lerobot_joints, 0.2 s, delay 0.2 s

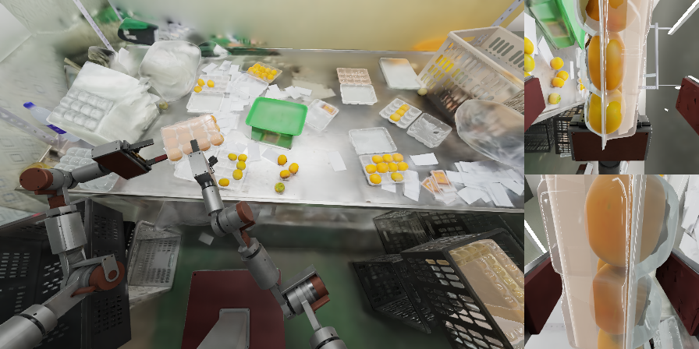R joints 139 -105 -117 -71 -13 31 112, 707 55 257, 93 37 1, 1 1 -100, 55. L joints -132 -98 74 -77 -69 84 -25, 702 200 256, 38 -93 1, 0 1 100, 84. Camera 333 -175 764, 46 -1 -89, -2 -100 0
{"right_j1.pos": 138.6, "right_j2.pos": -104.9, "right_j3.pos": -116.9, "right_j4.pos": -70.6, "right_j5.pos": -12.8, "right_j6.pos": 31.4, "right_j7.pos": 112.1, "right_grip.pos": 65, "left_j1.pos": -131.9, "left_j2.pos": -98.2, "left_j3.pos": 73.5, "left_j4.pos": -76.7, "left_j5.pos": -68.6, "left_j6.pos": 83.5, "left_j7.pos": -25.4, "left_grip.pos": 100}

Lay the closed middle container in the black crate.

{"right_j1.pos": 138.6, "right_j2.pos": -104.9, "right_j3.pos": -116.9, "right_j4.pos": -70.6, "right_j5.pos": -12.8, "right_j6.pos": 31.4, "right_j7.pos": 112.1, "right_grip.pos": 17, "left_j1.pos": -134.3, "left_j2.pos": -103.7, "left_j3.pos": 76.6, "left_j4.pos": -71.5, "left_j5.pos": -63.8, "left_j6.pos": 75.7, "left_j7.pos": -23.0, "left_grip.pos": 100}
